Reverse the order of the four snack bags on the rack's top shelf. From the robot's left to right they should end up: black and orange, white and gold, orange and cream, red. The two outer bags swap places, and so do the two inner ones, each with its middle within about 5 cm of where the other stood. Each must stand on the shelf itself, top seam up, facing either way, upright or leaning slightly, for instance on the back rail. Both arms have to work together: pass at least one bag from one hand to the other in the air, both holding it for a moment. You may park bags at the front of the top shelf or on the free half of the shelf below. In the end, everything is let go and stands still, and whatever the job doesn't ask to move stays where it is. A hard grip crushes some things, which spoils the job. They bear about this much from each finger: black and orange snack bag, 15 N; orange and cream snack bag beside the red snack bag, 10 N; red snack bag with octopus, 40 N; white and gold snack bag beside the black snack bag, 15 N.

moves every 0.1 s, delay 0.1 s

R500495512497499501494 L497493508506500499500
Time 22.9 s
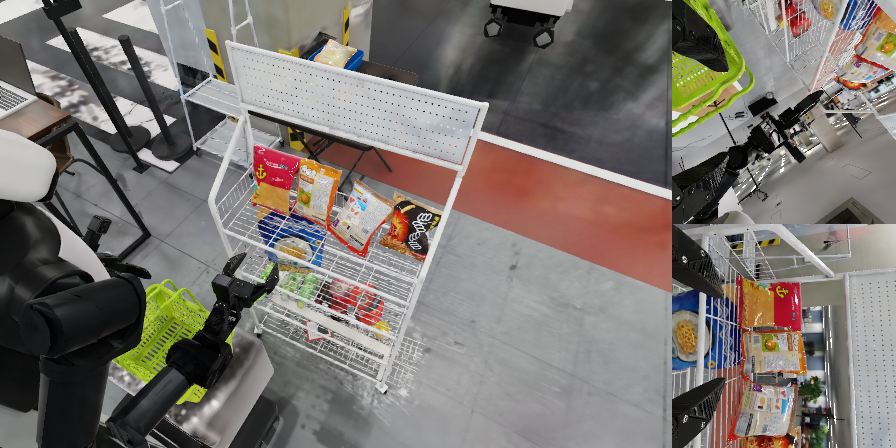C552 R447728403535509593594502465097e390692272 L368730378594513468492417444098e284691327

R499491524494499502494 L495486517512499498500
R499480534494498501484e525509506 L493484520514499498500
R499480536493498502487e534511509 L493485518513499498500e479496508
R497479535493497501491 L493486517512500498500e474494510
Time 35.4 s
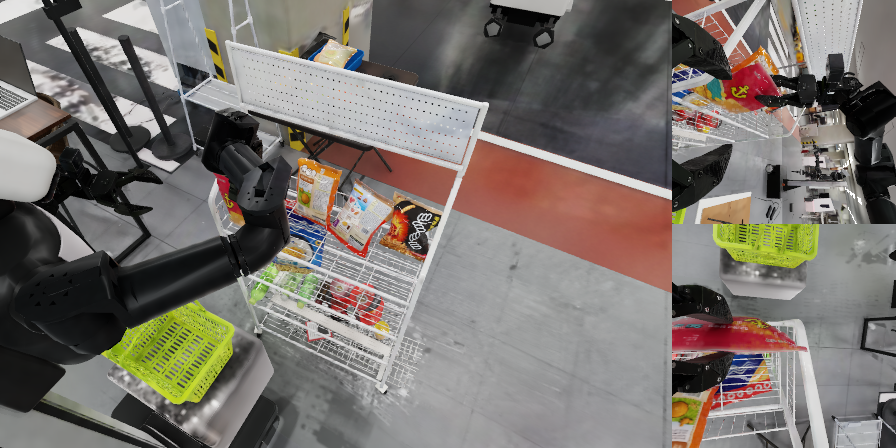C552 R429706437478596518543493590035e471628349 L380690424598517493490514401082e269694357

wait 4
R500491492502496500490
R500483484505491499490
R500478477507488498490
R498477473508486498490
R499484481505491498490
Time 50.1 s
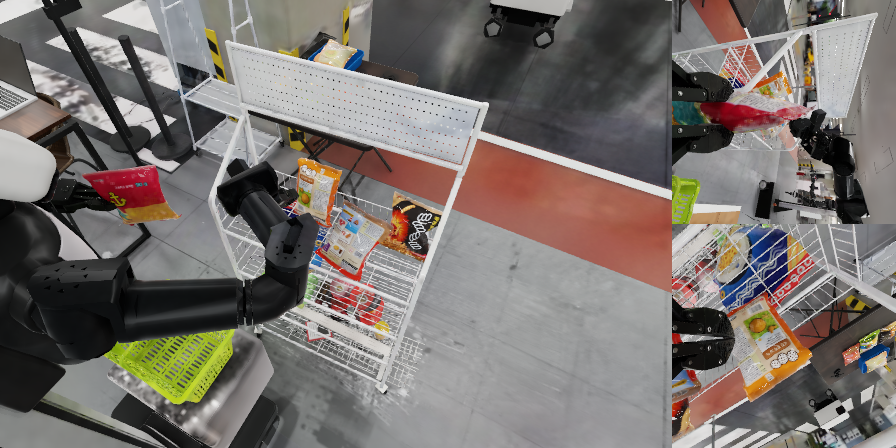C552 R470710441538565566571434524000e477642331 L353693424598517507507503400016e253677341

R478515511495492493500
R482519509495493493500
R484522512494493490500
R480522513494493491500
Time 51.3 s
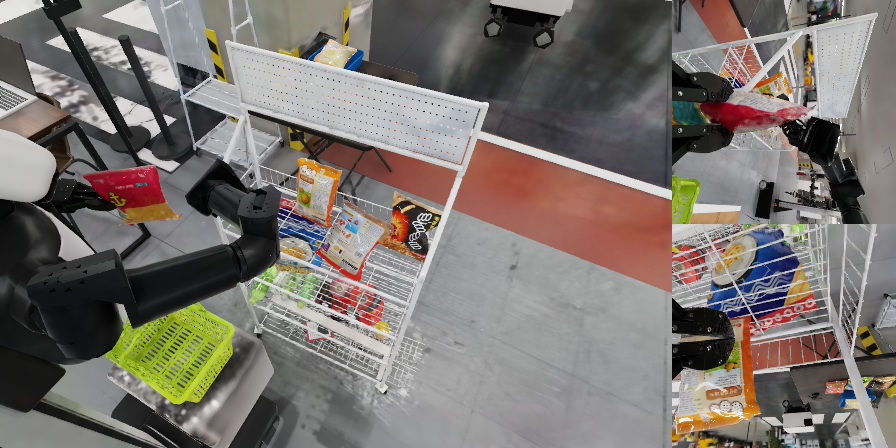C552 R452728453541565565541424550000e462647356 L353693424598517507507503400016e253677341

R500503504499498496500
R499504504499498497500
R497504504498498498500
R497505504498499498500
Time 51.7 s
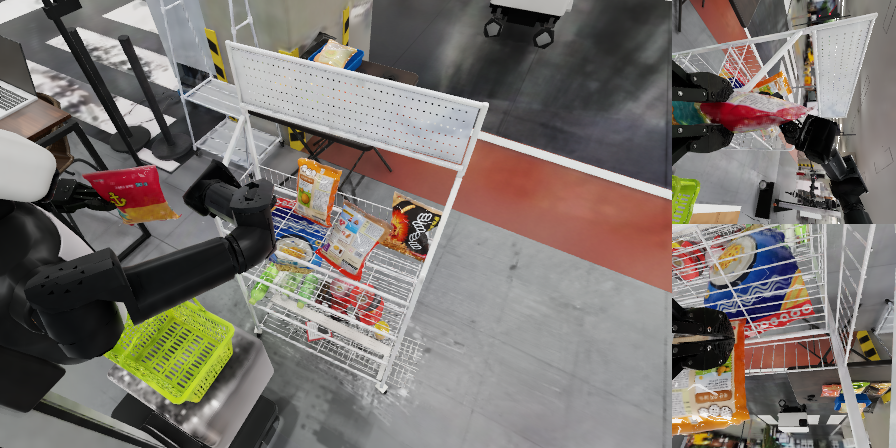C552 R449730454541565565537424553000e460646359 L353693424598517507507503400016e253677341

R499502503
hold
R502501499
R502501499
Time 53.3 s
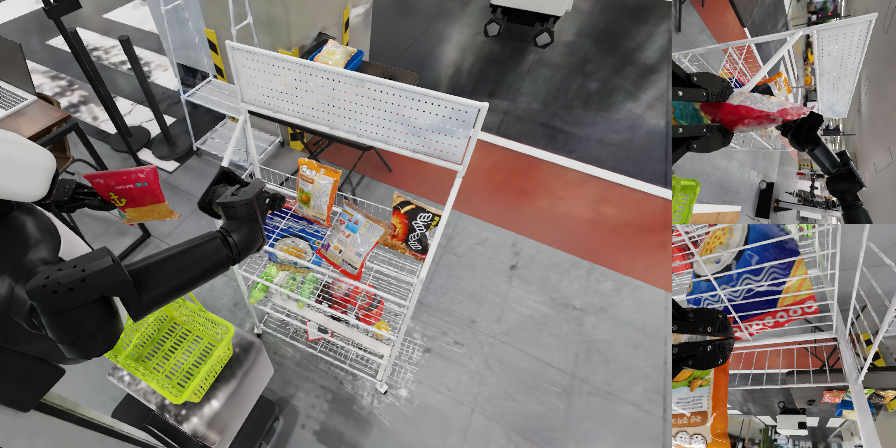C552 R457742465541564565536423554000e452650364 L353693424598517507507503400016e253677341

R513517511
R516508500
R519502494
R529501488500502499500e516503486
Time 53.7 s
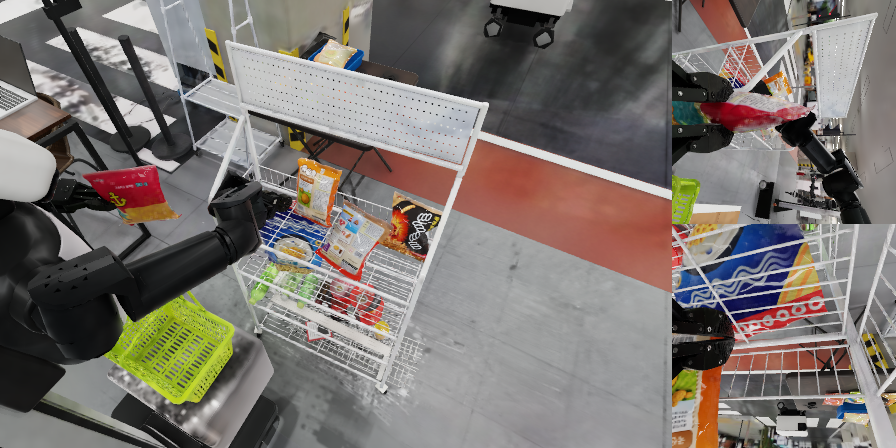C552 R463747467541564564536424554000e451652364 L353693424598517507507503400016e253677341

R533500486500504499500e516504485
R531502484500506501500
R532501484500507501500
R522500490500505501500
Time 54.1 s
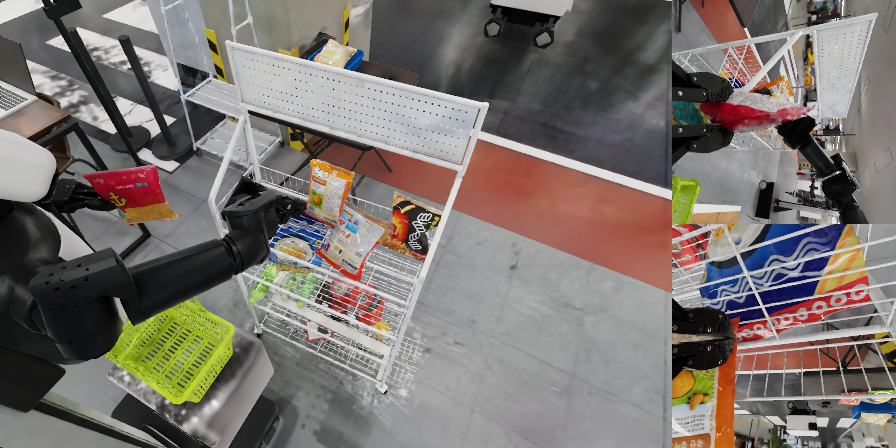C552 R476748461546564561539423551000e456653360 L353693424598517507507503400016e253677341

R523499491500506500500
R528499488500507500500
R525499490501506500500
R526500489501506500500
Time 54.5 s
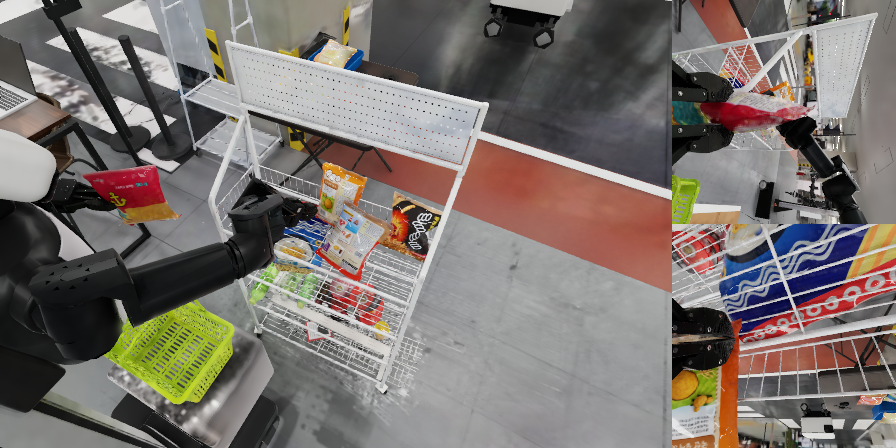C552 R485748457550565557542424549000e458653357 L353693424598517507507503400016e253677341

R528500488500507500500
R525499490500506500500
R522499491501505500500e505504492
R521500490501505500500e505505492
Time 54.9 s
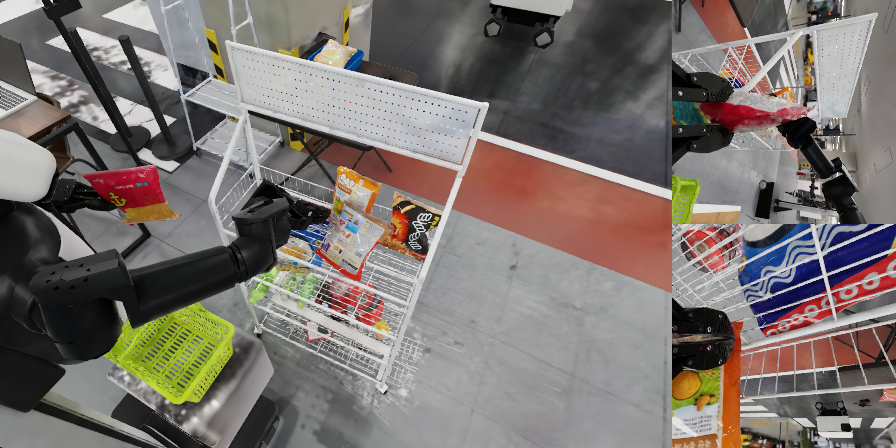C552 R495747453555564554546423545000e460653355 L353693424598517507507503400016e253677341

R505494490499504501500
R483486495
R468468498498498503500
R468455492497496505500
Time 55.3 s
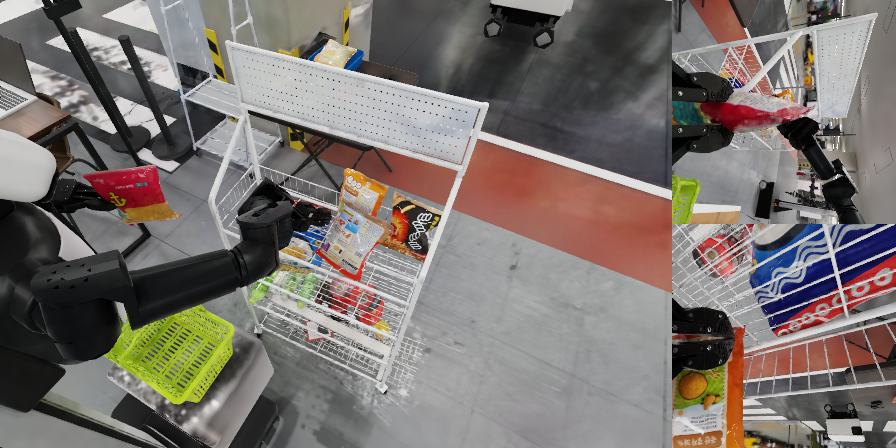C552 R491744448556567549549426546000e463650353 L353693424598517507507503400016e253677341

R474446490496496505514
R474445490494496506506
R479444491491494509507
R487442491490493510500
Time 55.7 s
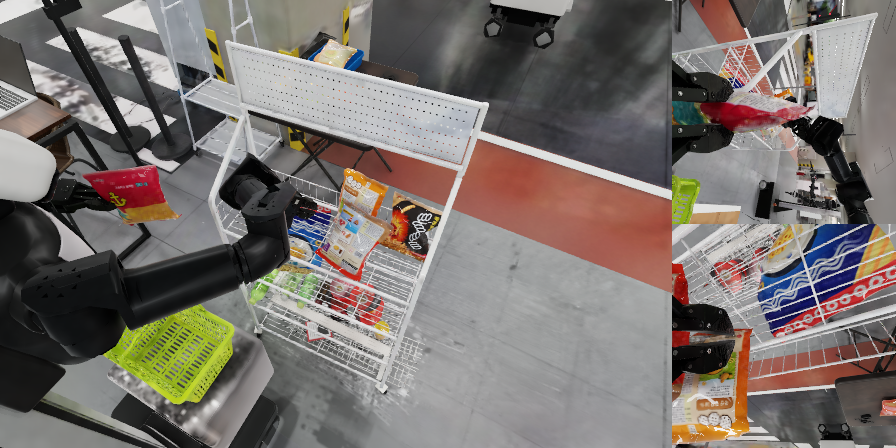C552 R482727443547576545553435555006e469637350 L353693424598517507507503400016e253677341

R501446490489493509513
R506453489488493509512
R523469487490494508530
R534483486492495507525e508482479
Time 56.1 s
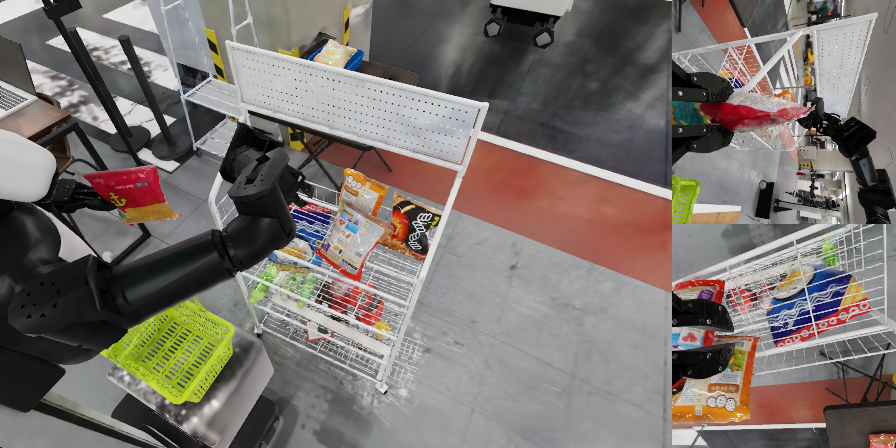C552 R480710438529589534555455571018e472618345 L353693424598517507507503400016e253677341

R536493484493498505518e507494483
R532498487494498504530
R532501489494497505525
R538503486494498505518
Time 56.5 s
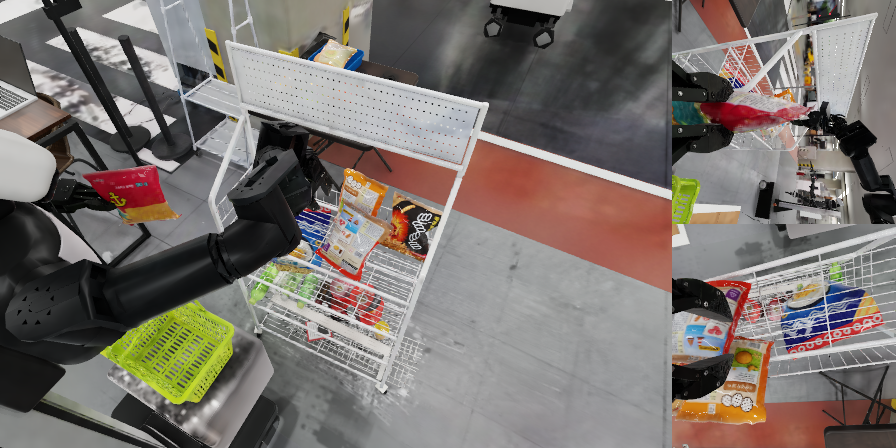C552 R492708432520595526554468578049e474614339 L353693424598517507507503400016e253677341

R526501491497499502507
R523502492497499502524
R521503491495498504522
R528503489495499503518
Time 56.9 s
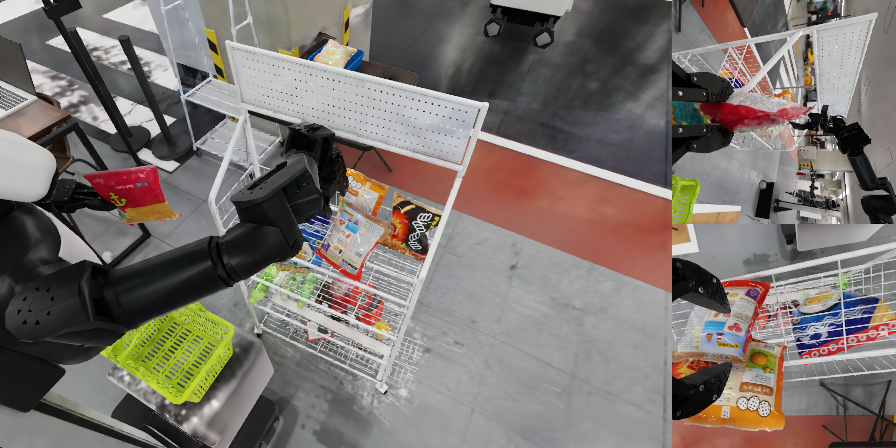C552 R504708427513597519553477582077e475615338 L353693424598517507507503400016e253677341

R521503492497499503507
R515503495498499502500
R512503495498499501512
R509502496498499501512
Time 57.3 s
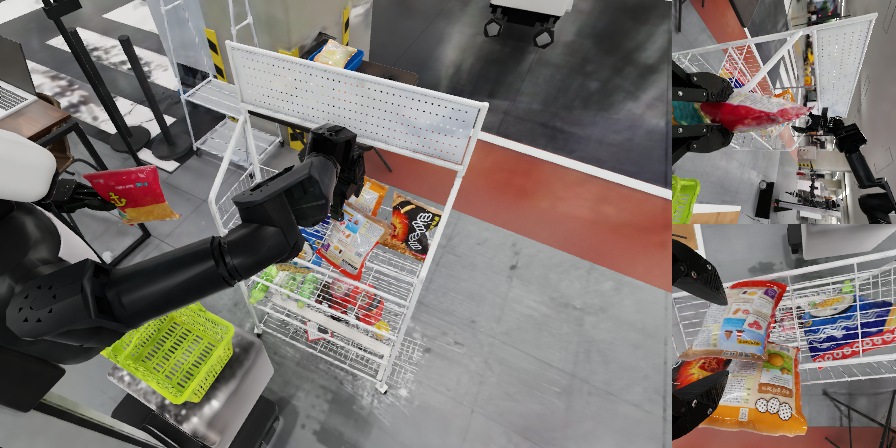C552 R510709425510598516552481583084e475617339 L353693424598517507507503400016e253677341

R508502496498499502510
R508501497
R507501498499500501500
R506501498498500501500
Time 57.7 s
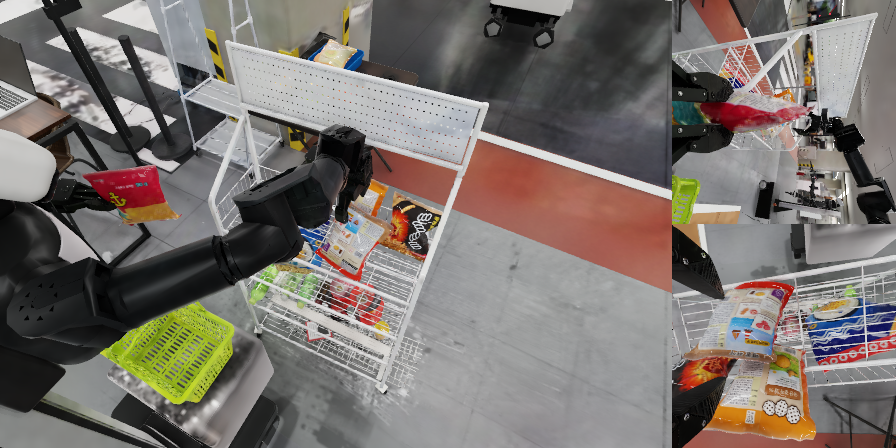C552 R514710423508599513552484584096e475619340 L353693424598517507507503400016e253677341

R506502498
R504501499e501506500
hold
R498500501
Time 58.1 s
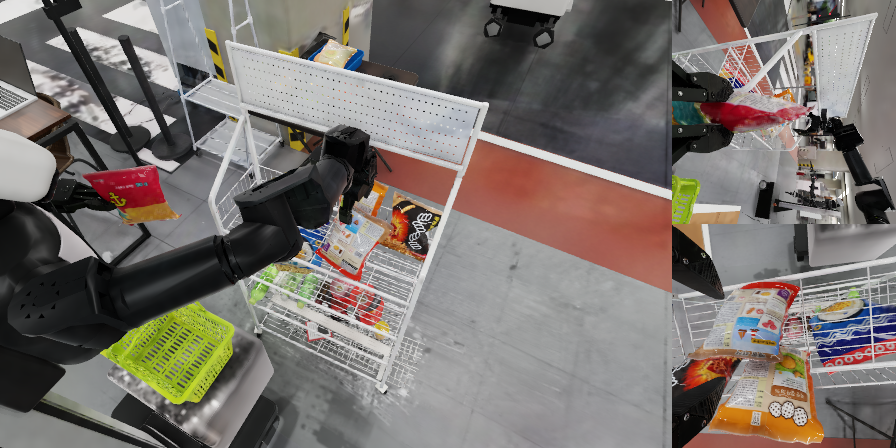C552 R516710422508599512552486584096e475621341 L353693424598517507507503400016e253677341

hold
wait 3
R500512501499499501500
R502524502
R502535501498499501500
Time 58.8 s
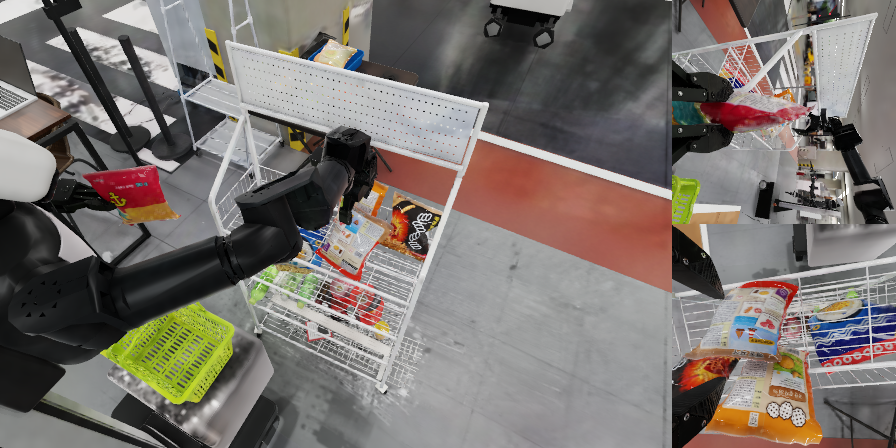C552 R516713423507599512551487585096e474623342 L353693424598517507507503400016e253677341

R503537502
R503534502499500501500
R503531501
R498513492499500500500
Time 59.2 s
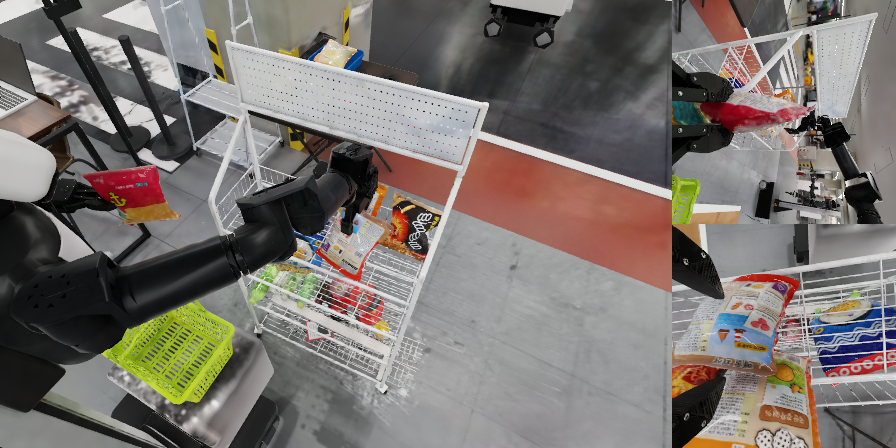C552 R517726423505599510550489586096e472631347 L353693424598517507507503400016e253677341

R492497484498500500500
R490482482499500501500
R488478482499499501500
R490479483
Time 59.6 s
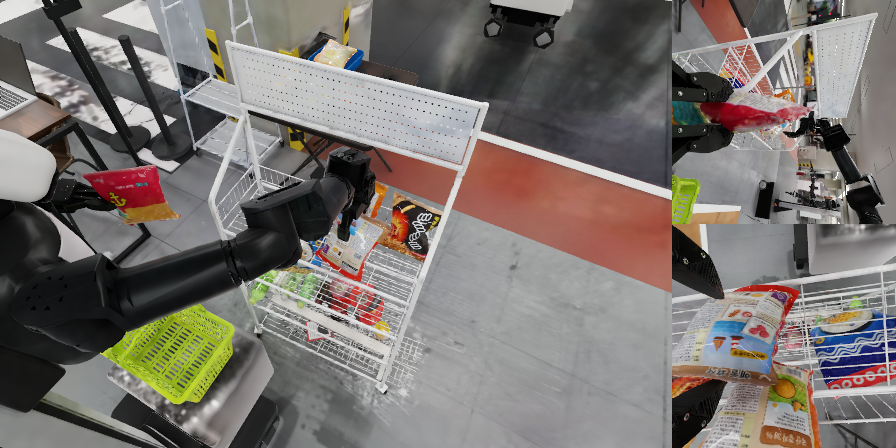C552 R513725417504600507551492586096e474628342 L353693424598517507507503400016e253677341

R490482485499499501500e509489477
R493502489e506502487
R494520494
R493522492499500500495
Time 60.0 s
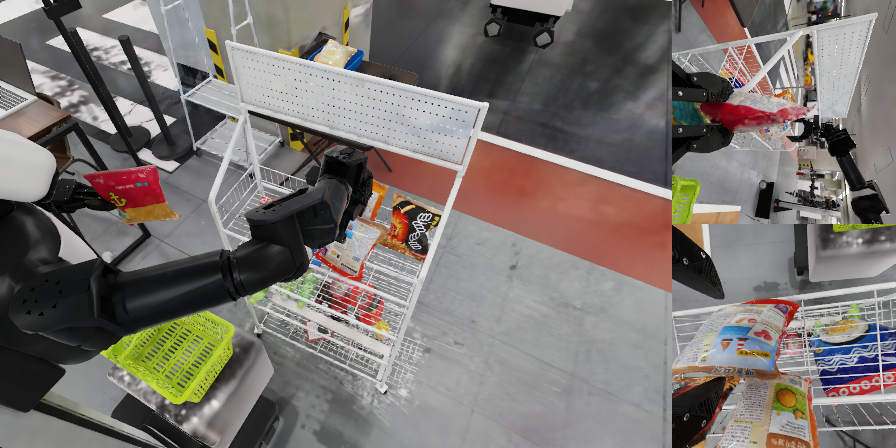C552 R510723412503600507550492586096e478624334 L353693424598517507507503400016e253677341

R494513489499500500495
R495500490500500500495
R495493490500500500491
R495489492501500499491
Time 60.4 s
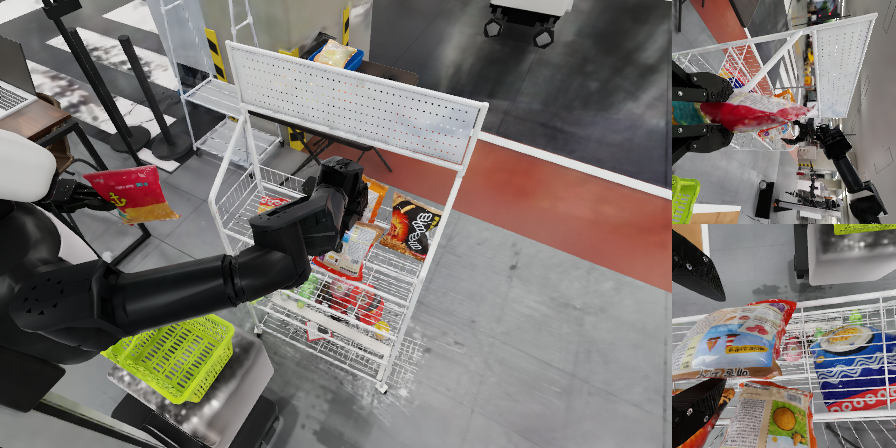C552 R508725408503600506551494586090e479625331 L353693424598517507507503400016e253677341

R495489492501500499491
R496490493500500500491
R497491494500499500491
R497491495500499500491
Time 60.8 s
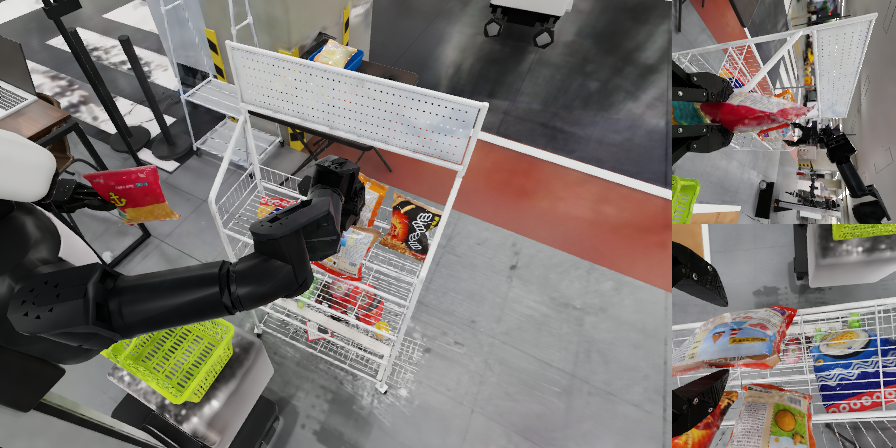C552 R506722405503600506550493586080e480622326 L353693424598517507507503400016e253677341

R498492495500500500491
R497492494500500500491
R496493492500500500491
R495494491500500500491
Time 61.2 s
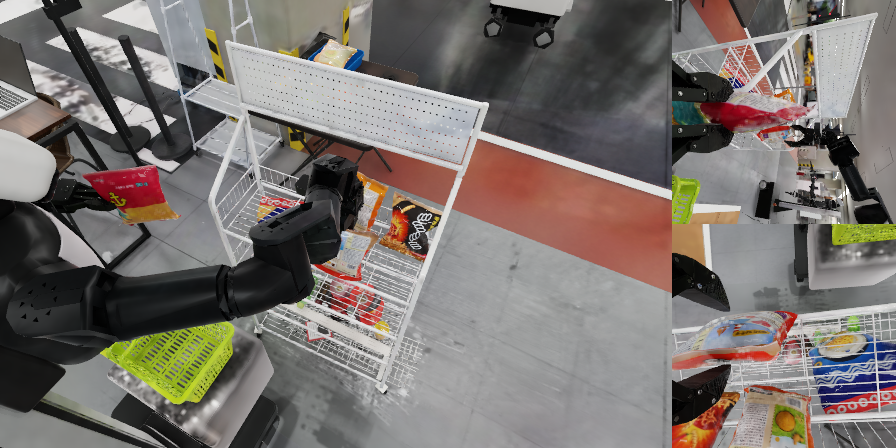C552 R504719402503600506550493586068e481621323 L353693424598517507507503400016e253677341

R495494491500500500491
R497496494500500500491
R499498498500500500491
R500498500500500499491
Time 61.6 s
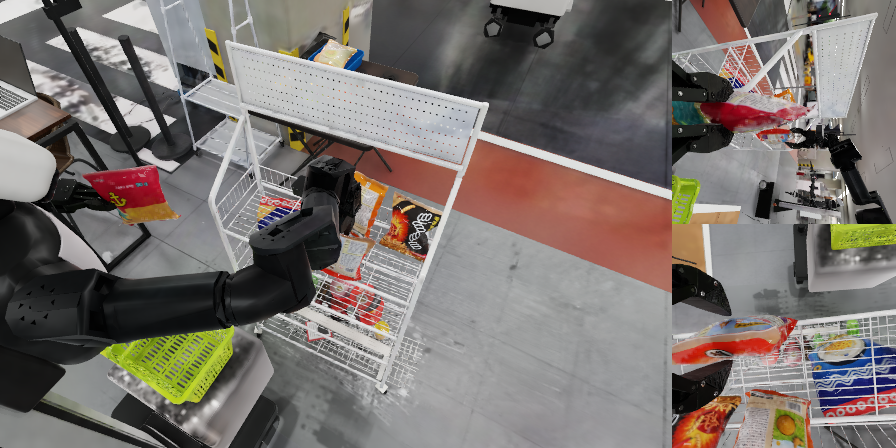C552 R503717400503600506550493586058e481620320 L353693424598517507507503400016e253677341

R501498499500500499491
R501499500500500500491
R501499500500500500491
R501499500500500500491
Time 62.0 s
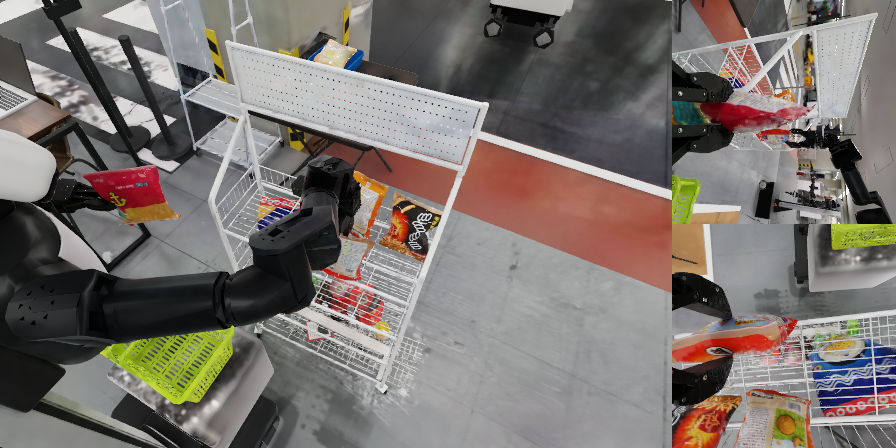C552 R503717400503600506550493586050e481619319 L353693424598517507507503400016e253677341

R500499500500500500491
R500499500500500500491
R500498500500500500491
R501488502500500500495
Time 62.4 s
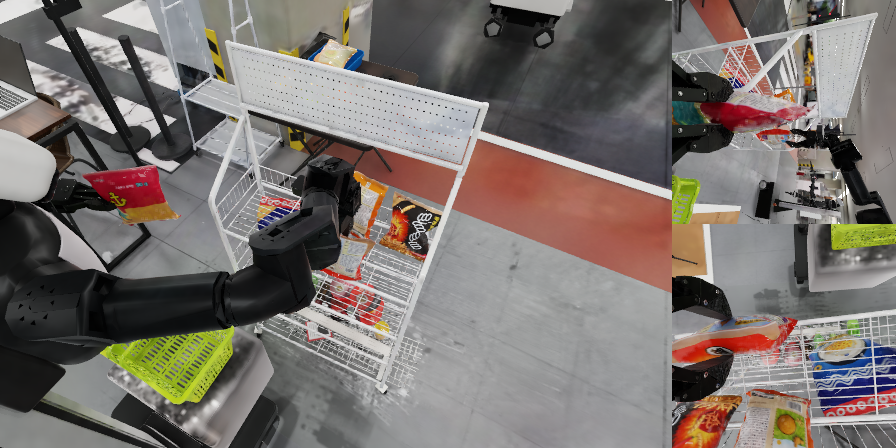C552 R503717400503600506550493586046e481619319 L353693424598517507507503400016e253677341

R503477505500500500495
R504473508501500499495
R504473509501500499506e500498500
R502483506e500501500
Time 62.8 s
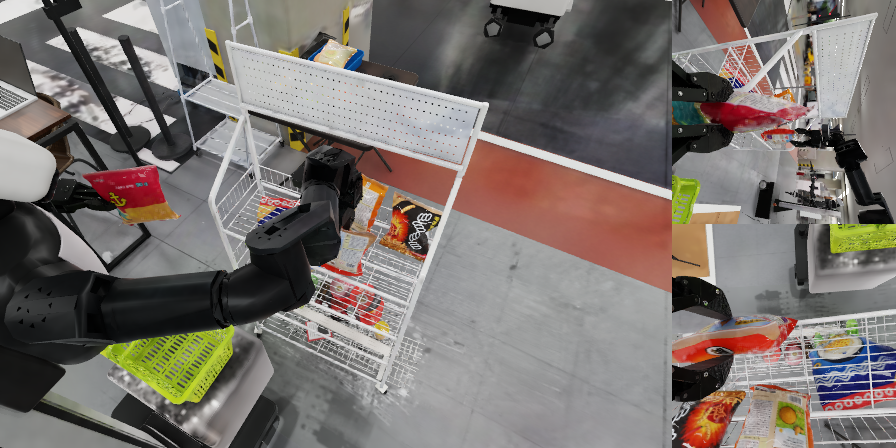C552 R504708401504600505550494586046e481617319 L353693424598517507507503400016e253677341

R501494504
hold
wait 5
R490500508501499500500
R480501517502497499500
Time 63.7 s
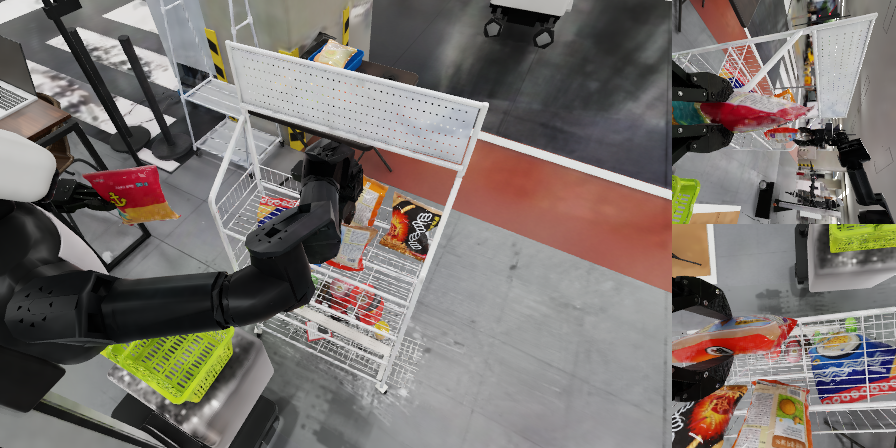C552 R504706402504600506551493586046e481617320 L353693424598517507507503400016e253677341

R471501524503495499500
R469500525503495499500
R472500523503496499500
R471500523503496499500
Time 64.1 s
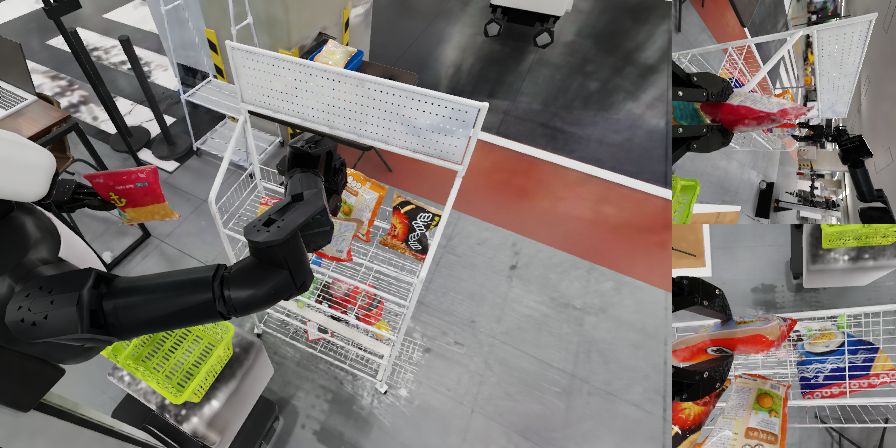C552 R494706411505599510547489588046e480617324 L353693424598517507507503400016e253677341

R470501523502496498500
R470501524502495498500
R471501525503495499500e495507518
R473502526503496499500e495509518
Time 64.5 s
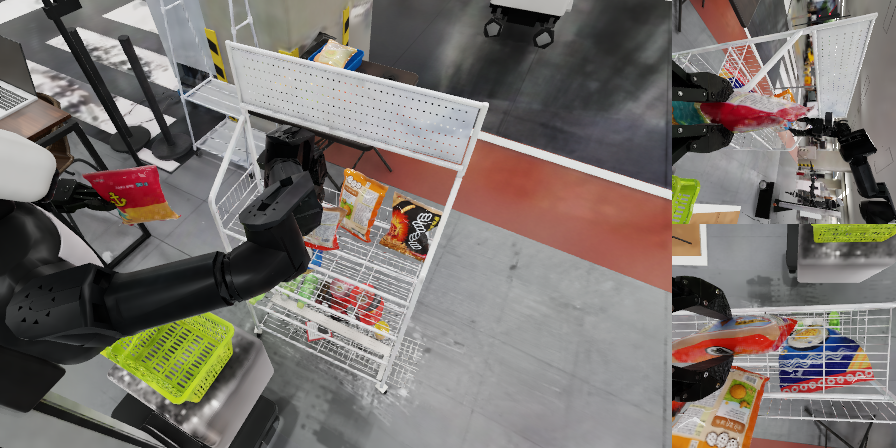C552 R482706421507599514541485590046e478617332 L353693424598517507507503400016e253677341

R473503524503496499500
R481505529502496499500
R490508533502498499500
R495507527
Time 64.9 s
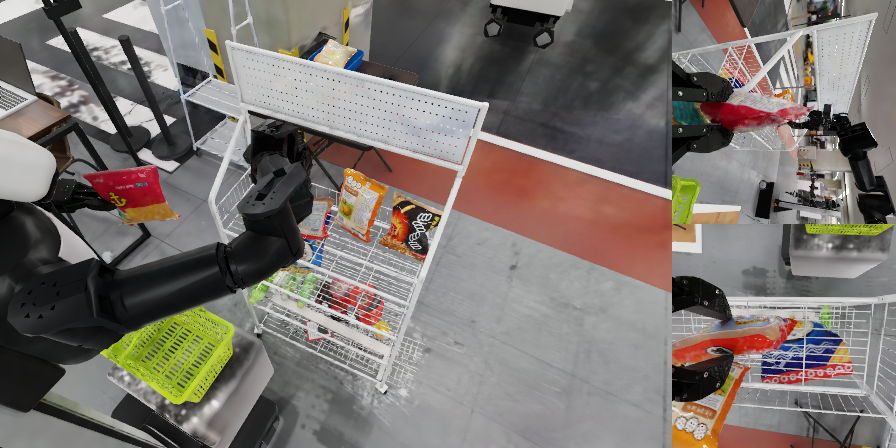C552 R475708432507598517537482591046e475620340 L353693424598517507507503400016e253677341

R502511521
R509514523
R508518517
R505518509
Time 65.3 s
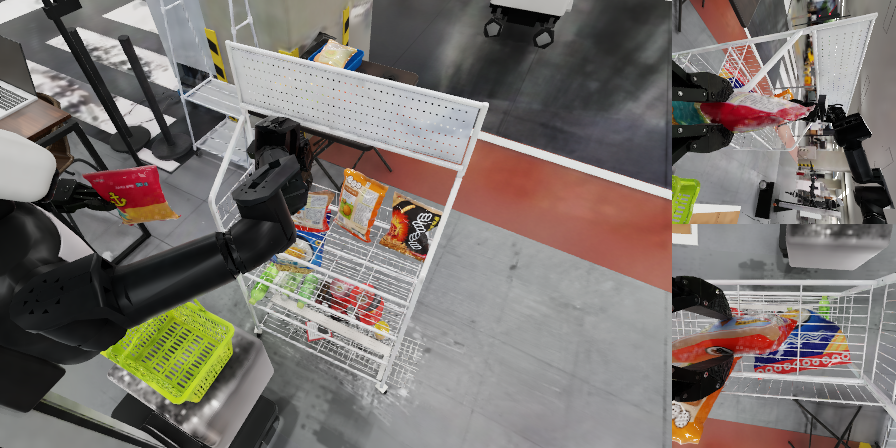C552 R476714440507598517537481591046e471623347 L353693424598517507507503400016e253677341

R502511504500499500514
R501504503
R503493510504499498500
R505487516508500497496
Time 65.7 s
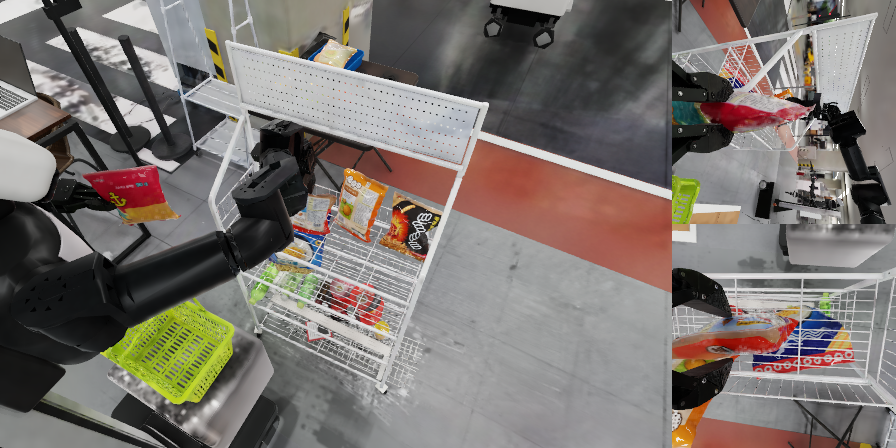C552 R478716442508598519537480591058e470625349 L353693424598517507507503400016e253677341

R507488522510500496500
R509492525510499496500
R508501524511499495521
R508507523512500495523
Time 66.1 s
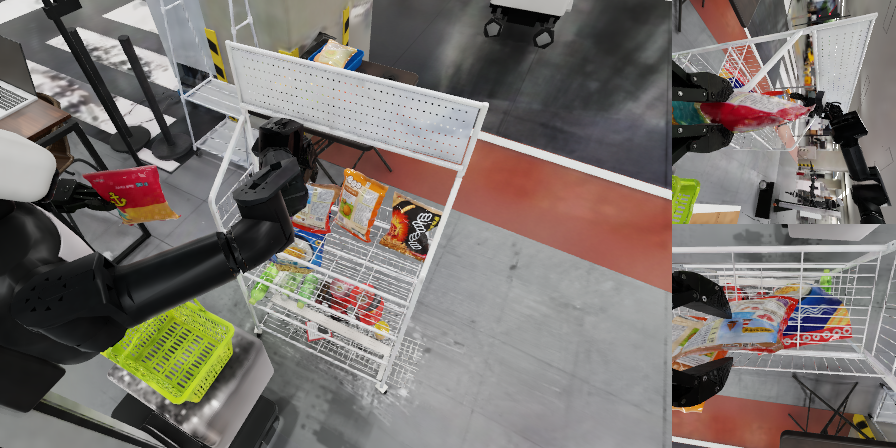C552 R481712450513594532535466587054e471626349 L353693424598517507507503400016e253677341

R504514517511500496539e503520495
R504517514511500496528e503522494
R504518515510500497520
R505516519508499497509
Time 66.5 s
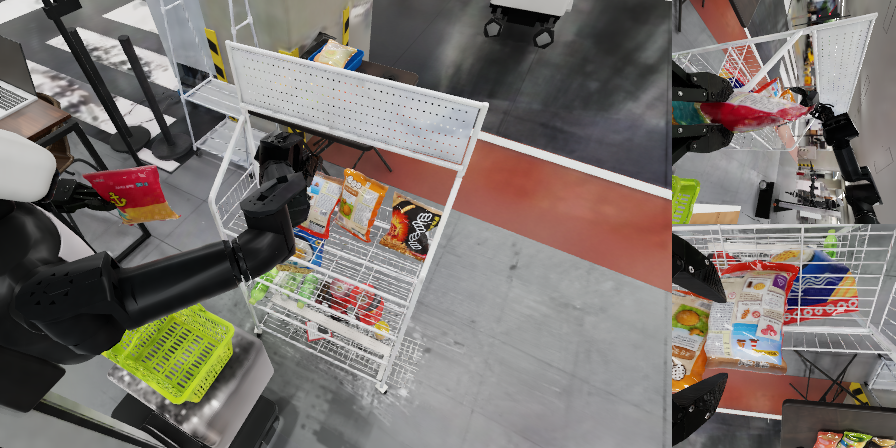C552 R485717459519586548532448579095e471633348 L353693424598517507507503400016e253677341

R505505518506499497500
R504497514505500498500
R498479500504500499500
R493467486
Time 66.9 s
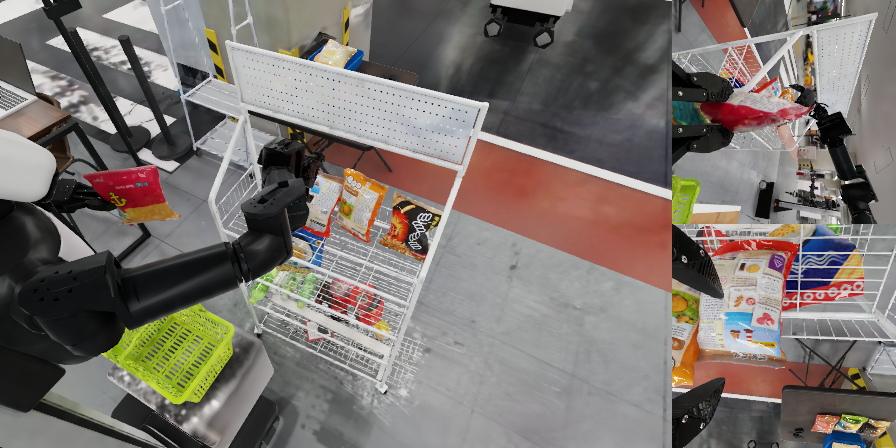C552 R486717463522581554531442575097e471634347 L353693424598517507507503400016e253677341

R488458478
R486456476
R486464480
R489471485
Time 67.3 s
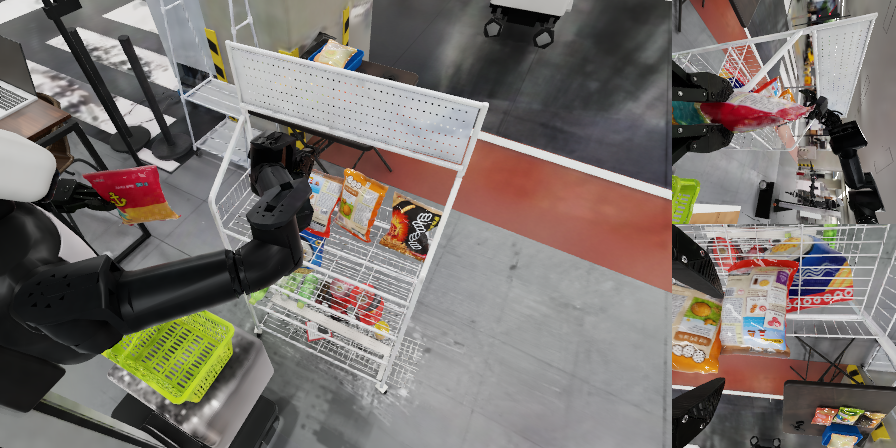C552 R483703454522581554531441575097e476628339 L353693424598517507507503400016e253677341

R493485492
R497494498e501502496
Re500505499
R498501500
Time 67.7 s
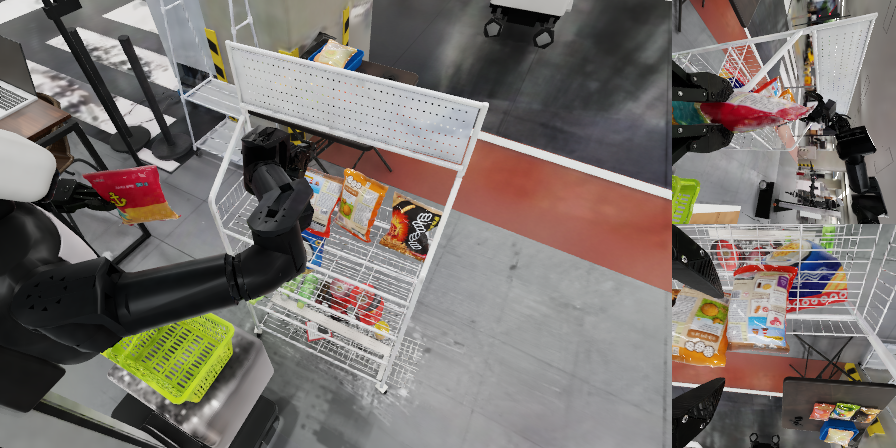C552 R481697452522581555530441575097e477626335 L353693424598517507507503400016e253677341

R498501500
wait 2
R503500493503504503493
R507498486506509506493
R512498480509513508484
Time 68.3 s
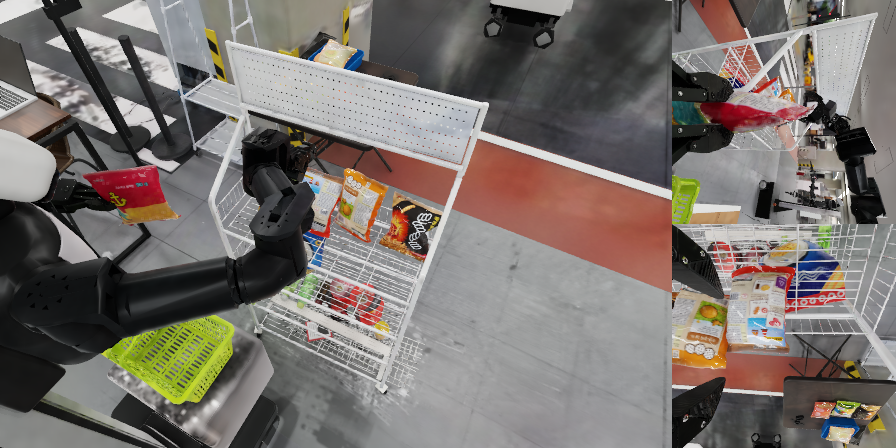C552 R483697449522579556538440570093e479628332 L353693424598517507507503400016e253677341

R510497480510514508487
R511498478510514509482
R510497478510514509487
R512497477509514509482
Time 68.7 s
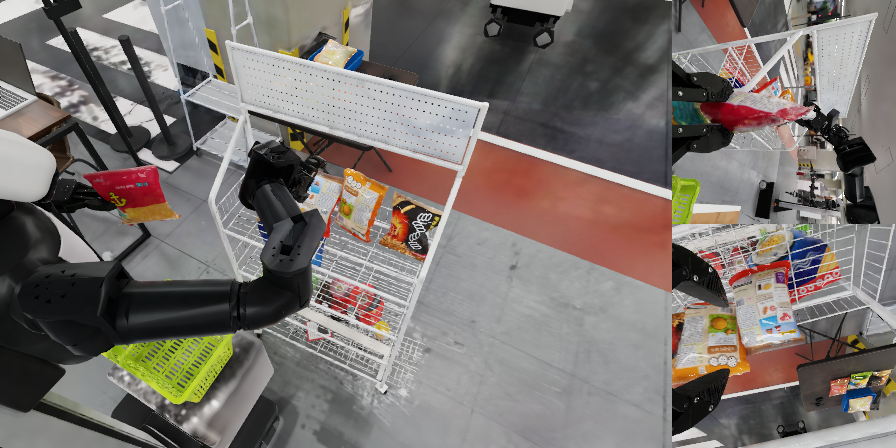C552 R487696441525574562555436554077e481632322 L353693424598517507507503400016e253677341

R511497479510514509487
R513496479510515509482
R513498477509514509487
R514497479510514509483
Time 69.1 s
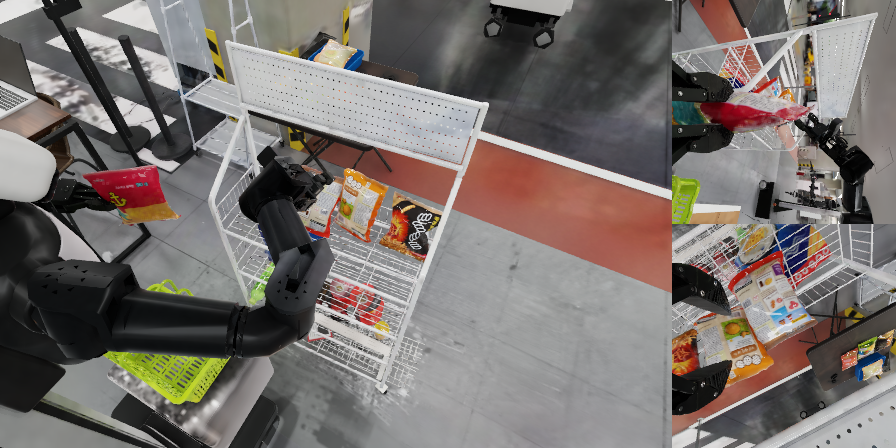C552 R491695433529569567572439532058e482635311 L353693424598517507507503400016e253677341

R516499479510515509488
R518500481510515509484
R520502482510514508489
R523504484510514508486
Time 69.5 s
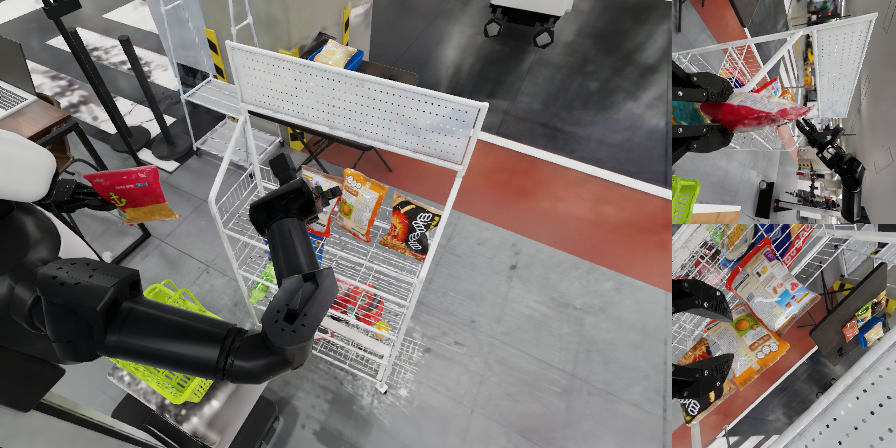C552 R497694425534563570584446507041e482636301 L353693424598517507507503400016e253677341

R526506485510515508490
R529508488510515508488e497505484
R531510489510515508491
R533512490510515508489
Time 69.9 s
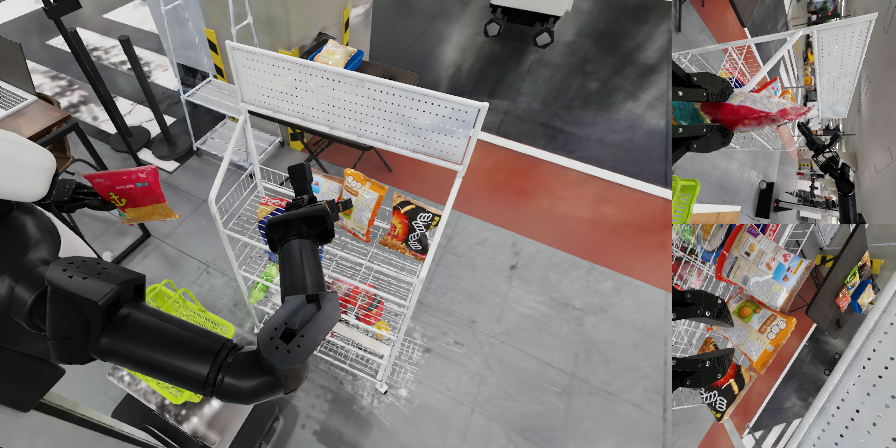C552 R508696420542555572589459479025e480637293 L353693424598517507507503400016e253677341

R535514491510515508493
R537514493510515508491
R538516493509515508493
R538516494510515507492
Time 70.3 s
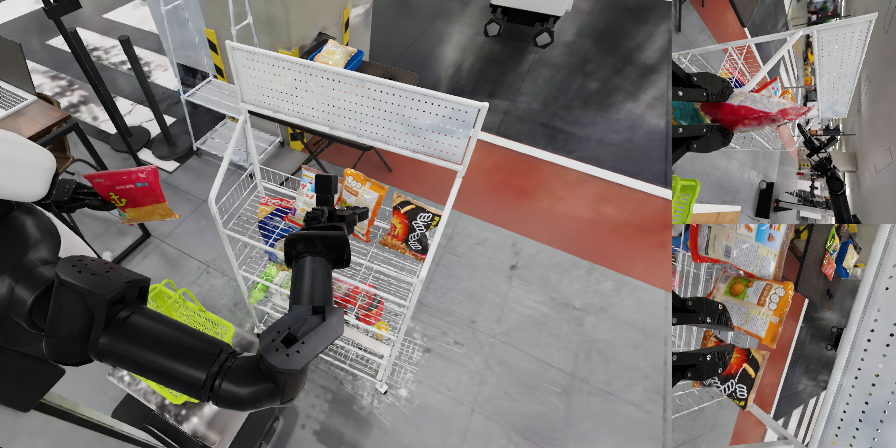C552 R520699419550550571587473459016e480639292 L353693424598517507507503400016e253677341

R536515495510515507494
R522513495505510505500
R519510497504508504500
R520507498506508504500
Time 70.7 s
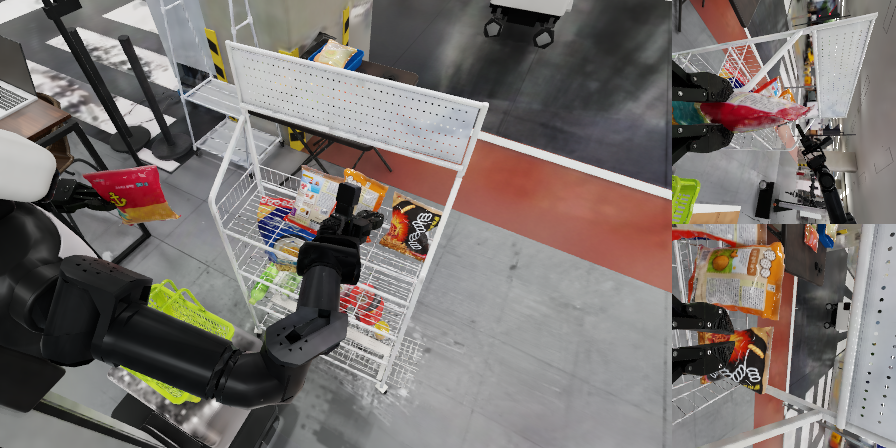C552 R532704417557547567580486442009e479643294 L353693424598517507507503400016e253677341

R521508496505508503500
R517507497504506503500
R514505498504505502492
R511503498503505502492
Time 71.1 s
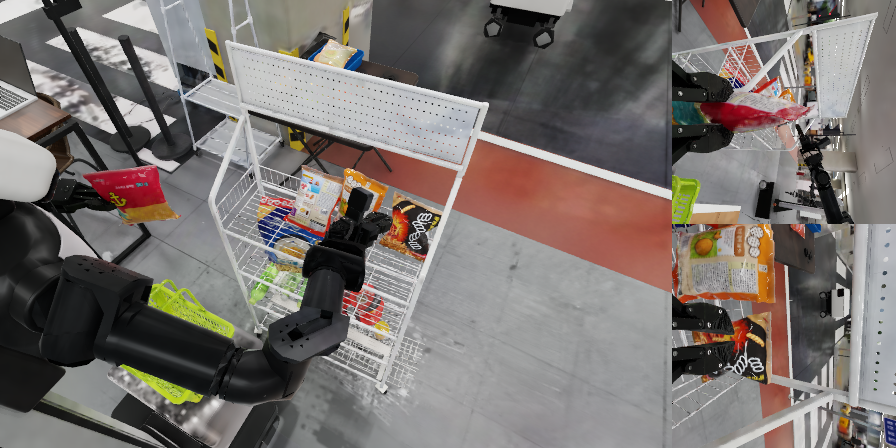C552 R539706417562544565574494434004e479646296 L353693424598517507507503400016e253677341

R508504499502504502500
R509502499502503501500
R509503498502503501500
R509503499502503502500
